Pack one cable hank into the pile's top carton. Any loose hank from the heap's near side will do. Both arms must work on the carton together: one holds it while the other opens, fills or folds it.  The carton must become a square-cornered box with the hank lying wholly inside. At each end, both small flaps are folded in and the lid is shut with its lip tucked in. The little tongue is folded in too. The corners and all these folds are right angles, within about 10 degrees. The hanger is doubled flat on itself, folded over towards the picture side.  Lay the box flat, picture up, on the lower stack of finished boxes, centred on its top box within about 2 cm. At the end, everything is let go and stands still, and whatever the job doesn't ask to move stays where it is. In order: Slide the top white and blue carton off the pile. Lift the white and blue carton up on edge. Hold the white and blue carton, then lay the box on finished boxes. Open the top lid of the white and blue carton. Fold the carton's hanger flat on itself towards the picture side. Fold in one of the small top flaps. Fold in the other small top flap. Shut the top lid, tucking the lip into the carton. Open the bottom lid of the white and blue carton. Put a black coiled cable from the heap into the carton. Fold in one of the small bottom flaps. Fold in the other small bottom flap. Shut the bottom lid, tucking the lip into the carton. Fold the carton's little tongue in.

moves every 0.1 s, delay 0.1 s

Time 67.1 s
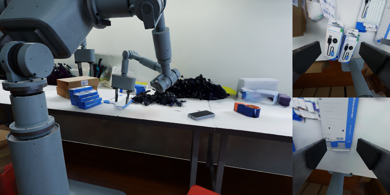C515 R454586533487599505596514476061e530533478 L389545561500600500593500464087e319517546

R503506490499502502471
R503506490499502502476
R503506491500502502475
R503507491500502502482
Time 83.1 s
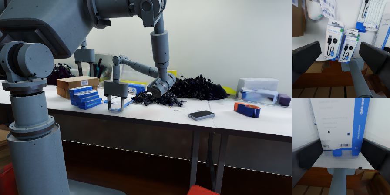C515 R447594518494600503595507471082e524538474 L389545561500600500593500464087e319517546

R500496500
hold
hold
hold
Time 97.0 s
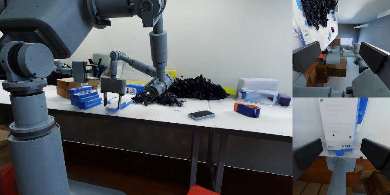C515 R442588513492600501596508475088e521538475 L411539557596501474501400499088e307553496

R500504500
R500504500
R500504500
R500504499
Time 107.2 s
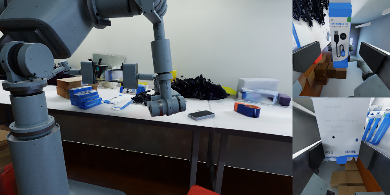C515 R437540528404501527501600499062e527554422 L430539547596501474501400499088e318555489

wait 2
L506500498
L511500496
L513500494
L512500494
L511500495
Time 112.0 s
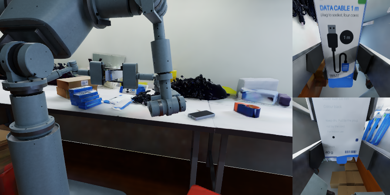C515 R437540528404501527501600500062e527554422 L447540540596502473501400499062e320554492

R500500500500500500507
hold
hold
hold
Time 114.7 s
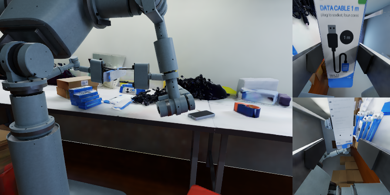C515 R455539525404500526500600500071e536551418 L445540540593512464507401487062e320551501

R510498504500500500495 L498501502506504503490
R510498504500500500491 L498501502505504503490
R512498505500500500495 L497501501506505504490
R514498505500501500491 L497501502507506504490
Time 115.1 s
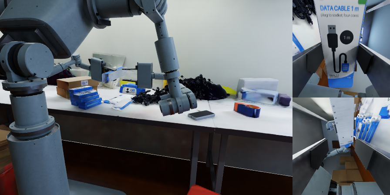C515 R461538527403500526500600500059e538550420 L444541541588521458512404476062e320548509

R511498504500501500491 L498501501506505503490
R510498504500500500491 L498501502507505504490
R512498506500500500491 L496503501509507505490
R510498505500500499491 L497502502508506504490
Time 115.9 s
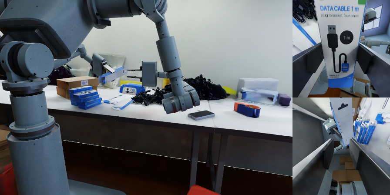C515 R466537530404500527500600500032e541549423 L441543541574544449517415451062e322539524

R487499502500500500491e489504504 L495502503512509507490
R487500503500500500491 L495503503513509507490
R488499503500500501493 L495503502512510506490
R488500503 L496502502511509506490
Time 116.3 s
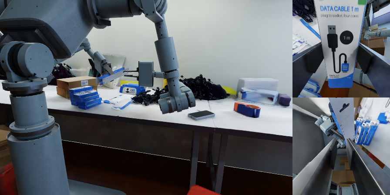C515 R461537532404500527500600500019e538550425 L438545542561560449517427434062e325532533

R492500502 L498501502507505504490
R497499500 L497501502508507505490
L495503502511509507490
L496502502512510507490
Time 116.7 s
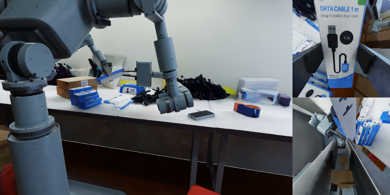C515 R458537532404500527500600499017e536551425 L437546543548574453514440421062e329525539

L495503502512510506490
L495502503512510506490
L495503502512510507490
L496502502513510507490
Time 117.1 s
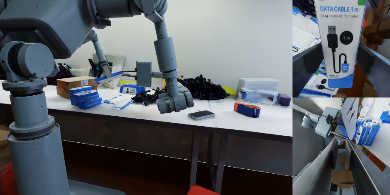C515 R458537532404500527500600499017e536551425 L434548543536584460507454411062e333519543

L495502502512509507490
L497501502507505504490
L498501501506505503490
L496502501508507505490
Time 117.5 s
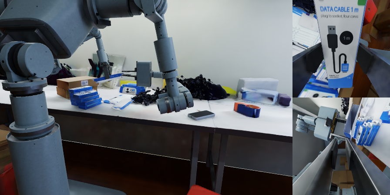C515 R458537532404500527500600499017e536551425 L433549544524592469500468405062e337514545

L497501501508507505490
L498501502507506504490
L498502502507505504490
L498501501506505503490
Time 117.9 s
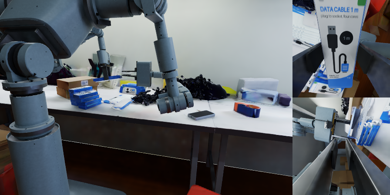C515 R458537532404500527500600499017e536551425 L431550545516596478493479403062e340510547

L498501500505505503490
L498501501505504503490e503490505
L498501501505504503490e502490505
L498500501505504503490
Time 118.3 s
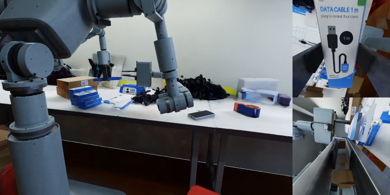C515 R458537532404500527500600499017e536551425 L431550544510598485487486402062e342508548

L498500501505504502490
L498501501505504503490
L499501501503502502490
L499500501503503501490
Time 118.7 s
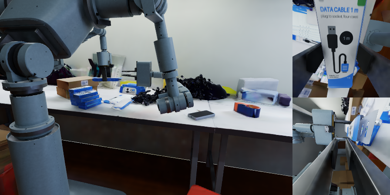C515 R458537532404500527500600499017e536551425 L430551545505599491482492402062e344505549

L498501501504504502490
L498501501504504503490
L498501501505504503490
L499501501505504503490
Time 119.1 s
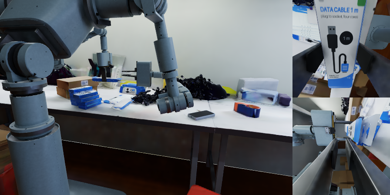C515 R458537532404500527500600499017e536551425 L429551545502600497477497403062e345504549

L499501500503502502490e501491504
Le498493504
hold
hold
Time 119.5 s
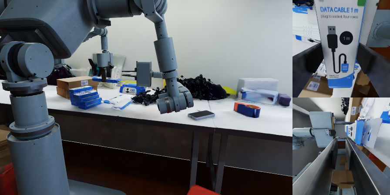C515 R458537532404500527500600499017e536551425 L429551545500600501474501403062e346501550

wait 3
R499506503
R499511505501500500500
R499513506501499501500
R499512506
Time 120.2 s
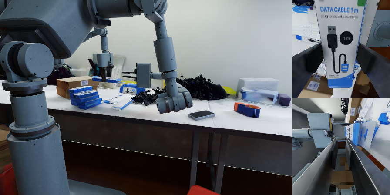C515 R458540534404500527500600500017e535551426 L429551545499600501474501403062e346501550

R498512506501500501500
R499507503
R498507503
R496510505501500501500
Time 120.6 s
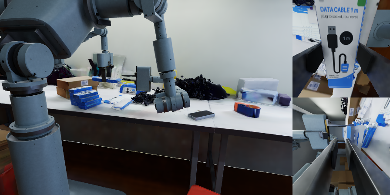C515 R457545536404498526498600501017e533552429 L429551545499600501474501403062e346501550

R496512506
R496511506
R493505505
R491500503
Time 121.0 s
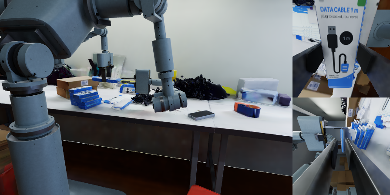C515 R455549538403497526498600502017e531552430 L429551545499600501474501403062e346501550

R490499502
R492500501
R496500500501500501495
R499500500501500501495
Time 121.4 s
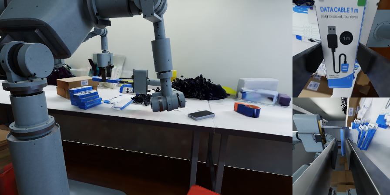C515 R452549539404497526498600503015e529553431 L429551545499600501474501403062e346501550

R500500501500500500494
R500499500500500500495
R500500500500500500495
R500500500500500500495
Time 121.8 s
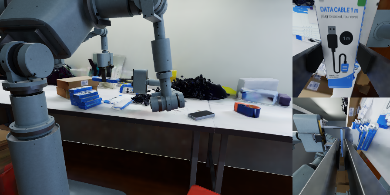C515 R452549539404497526497600503001e529553431 L429551545499600501474501403062e346501550

hold
hold
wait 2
R500496500
R500492500
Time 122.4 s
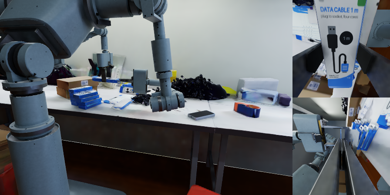C515 R452549539404497526497600503000e529553431 L429551545499600501474501403062e346501550

R497491500
R496492501
R494492501
R493493501
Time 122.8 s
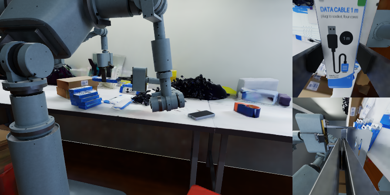C515 R451545539404497526497600503000e529553432 L429551545500600501475501403062e346501550

R495496501
R497498501
R498499501
R498499501
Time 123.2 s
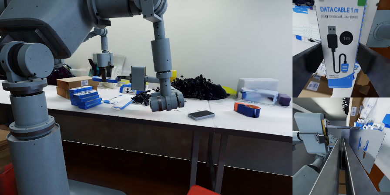C515 R449544539403497526498600503000e528553432 L429551545500600501475501403062e346501550

R497499500
R497499500
R498499501
R498499501
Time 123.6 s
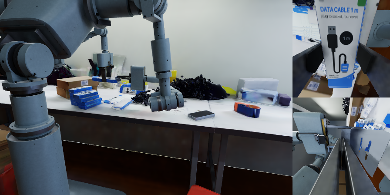C515 R448544540404497526498600503000e528553433 L429551545500600501475501403062e346501550

hold
R499500500500500500513
R499500500500500500513
R500500500500500500505
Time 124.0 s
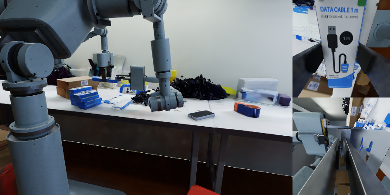C515 R447544540404497526497600503013e528553433 L429551545500600501475501403062e346501550

hold
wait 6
R505501498
R511502497
R514503497
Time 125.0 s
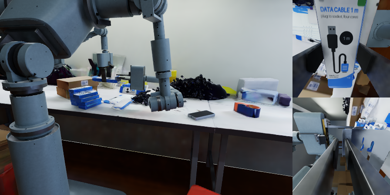C515 R448543540404496526497600503013e528553433 L429551545500600501475501403062e346501550

R514503497
R514503497
R511503498
R511504498500500500522
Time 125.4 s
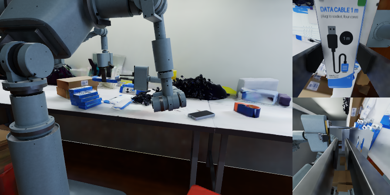C515 R454544538403496526497600503013e530552431 L429551545500600501475501403062e346501550

R512506497500500500522
R512507497500500500506
R509505498
R508508499500500500513
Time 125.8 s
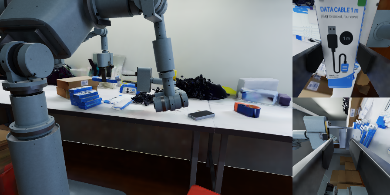C515 R459546537403496526497600503035e532552430 L429551545500600501475501403062e346501550

R508511499500500500513
R508512499
R507510499
R499509501
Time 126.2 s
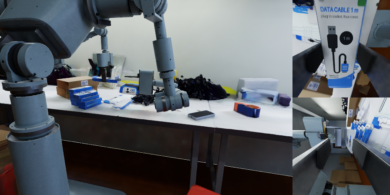C515 R462551536403496526497600503048e533552430 L429551545500600501475501403062e346501550

R491508502
R489508502
R492505502
R491501502
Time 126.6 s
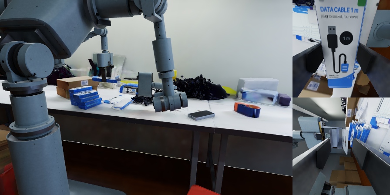C515 R460553537403496526497600503048e531552430 L429551545500600501475501403062e346501550

R488500503
R487499503
R488499502
R494500501500500500495
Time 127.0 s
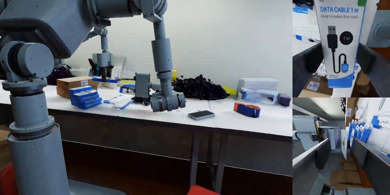C515 R454554538403496526497600503048e529553431 L429551545500600501475501403062e346501550

R499500500500500500495
R500500500500500500493
R500500500500500500493
R500500500500500500493
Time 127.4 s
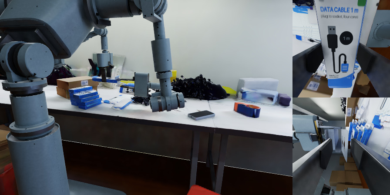C515 R454554538403496526497600503038e529553431 L429551545500600501475501403062e346501550

R500500500500500500494
hold
hold
hold
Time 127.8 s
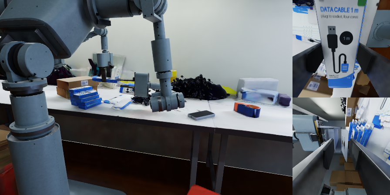C515 R454554538403496526497600503033e528553431 L429551545500600501475501403062e346501550

hold
R500501500500500500495
R500500500500500500495
R500500500500500500493
R500500500500500500493
R500500500500500500493
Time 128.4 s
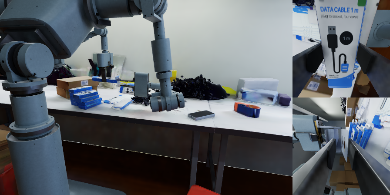C515 R454554538403496526497600503024e528553431 L429551545500600501475501403062e346501550

R500500500500500500493
hold
hold
hold
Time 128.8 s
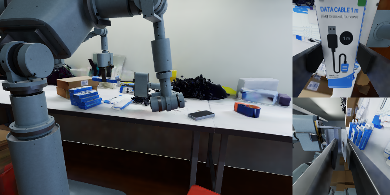C515 R454554538403496526497600503016e528553431 L429551545500600501475501403062e346501550

hold
R500500500500500500495
R500500500500500500495
R500500500500500500495
R500500500500500500495
R500500500500500500495
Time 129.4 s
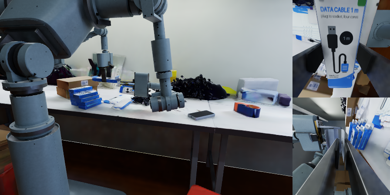C515 R454554538403496526497600503008e528553431 L429551545500600501475501403062e346501550

R500500500500500500495
hold
hold
hold
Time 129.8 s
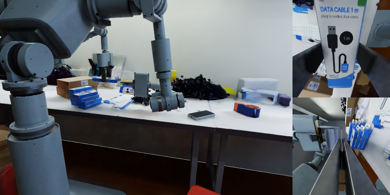C515 R454554538403496526497600503000e529553431 L429551545500600501475501403062e346501550

hold
R499503500498500494500
R498506501497501488500
R498505500497500487500
R497506500496500487500
R495505501497500487500e512494507
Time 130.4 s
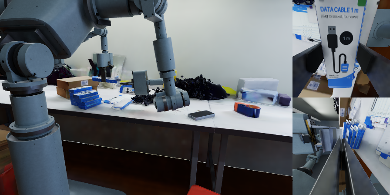C515 R453556539404513526513599499000e534551432 L428552545499600501474501403062e346501550

R495504501497500487500e511494510
R494503502497500487500
R494502501497500487500
R497496500499500497518
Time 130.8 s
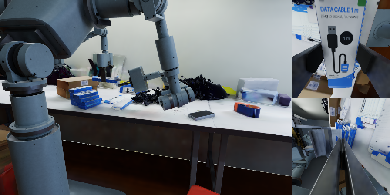C515 R450558539409533525533594494000e539549435 L428552545499600501475501403062e346501550

R500491499502500508518
R501492499503500512517
R502493500502500513510
R502493500503500513500
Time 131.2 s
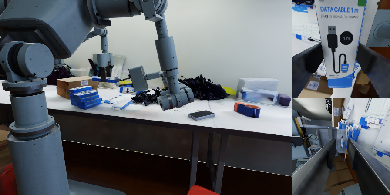C515 R451554539406521526521598497028e536550434 L428551545499600501475501403062e346501550

R501493500503500514500
R501493500503500514500
R501493500503500514500
R496495501501500509500
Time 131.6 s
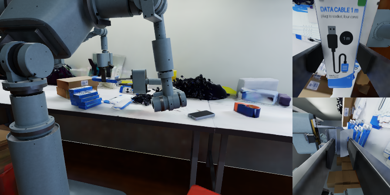C515 R451551539403500526501600503028e529552432 L428551545499600501475501403062e346501550

R490497503500500503500
R499500500
R510503498
R513504498
